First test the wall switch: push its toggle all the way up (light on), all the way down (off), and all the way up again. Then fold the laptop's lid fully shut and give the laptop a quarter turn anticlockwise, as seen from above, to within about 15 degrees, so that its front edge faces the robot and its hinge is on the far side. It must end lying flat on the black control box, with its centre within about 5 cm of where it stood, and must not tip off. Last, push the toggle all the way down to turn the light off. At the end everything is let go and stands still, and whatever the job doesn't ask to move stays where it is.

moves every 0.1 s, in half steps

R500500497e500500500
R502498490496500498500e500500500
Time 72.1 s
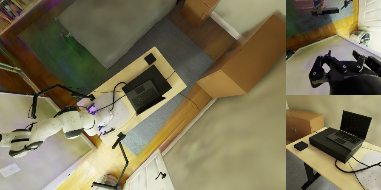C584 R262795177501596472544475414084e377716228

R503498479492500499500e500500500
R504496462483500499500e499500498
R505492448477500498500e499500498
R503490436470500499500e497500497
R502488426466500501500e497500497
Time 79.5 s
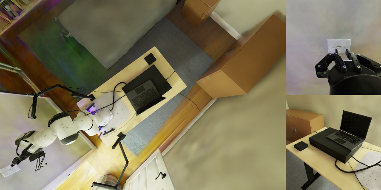C584 R230774135429499429500400501035e367715218

R470506465
R471508464
R473508466
R473508466
R472508468
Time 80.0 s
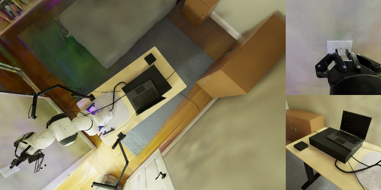C584 R228774132429499429500400501035e364715216

R470508468
R468508469
R471508472
R471508472
R474510473
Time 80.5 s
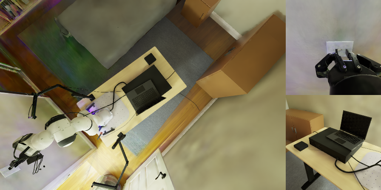C584 R226773129430499429501400501035e362715214

R475510474
R475510474
R475510474
R475510474
R476510476
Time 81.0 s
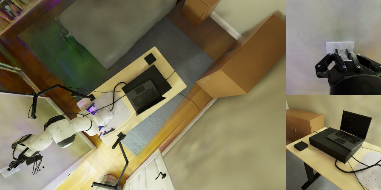C584 R225774128430498429501400501035e360716213

R476510476
R476510476
R476510476
R476510476
R476510476
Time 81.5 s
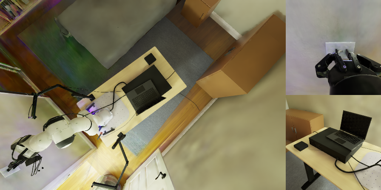C584 R223773126430498429501400501035e359716212

R477510477
R480510480
R481510482
R483510483
R483510483
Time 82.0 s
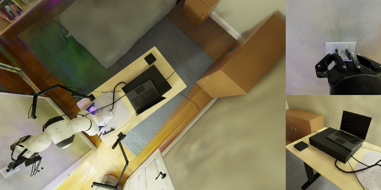C584 R223773126429499429500400501035e359716211

R500500500500500500500
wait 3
R501492502502500499500
R504486505
R503476503
R504468502
R505464503
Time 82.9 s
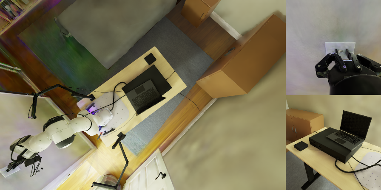C584 R223773126429501430499400500035e359716212

R507458505
R509454508
R511452509
R512458511
R513468512
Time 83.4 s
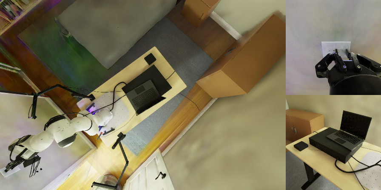C584 R224769128428500430500400500035e362715213

R511490509
R511504506
R507514502
R506520500
R503522497
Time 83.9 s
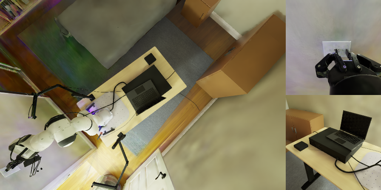C584 R225770128428501431499400499035e362715214

R499522493
R494520490
R491520489
R489516488
R488512489
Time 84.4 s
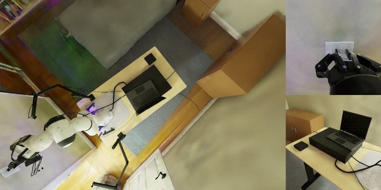C584 R225773127429501430499400500035e361715213

R489506491
R489502494
R489500494
R489498494
R489500494
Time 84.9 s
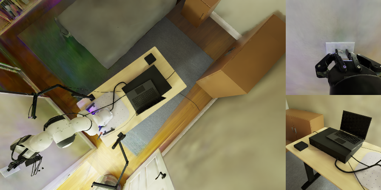C584 R224773127429501430499400500035e360716212

R490500495
R493502495
R496502495
hold
hold
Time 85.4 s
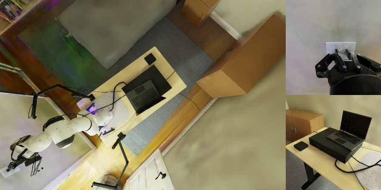C584 R223774126429500429500400501035e359716212

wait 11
R503506503
R503512503
R504516502
R504520502
R504524502
R501526502
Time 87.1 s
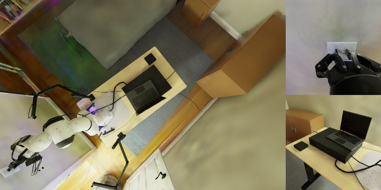C584 R223775126429500429500400500035e359716212

R501528502
R501530502
R504534505
R507540508
R509544511
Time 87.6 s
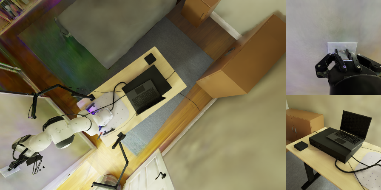C584 R223776126430498429502400501035e358716211

R512546514
R513544515503504495500
R516542515503504495500
R515522514
R511502512
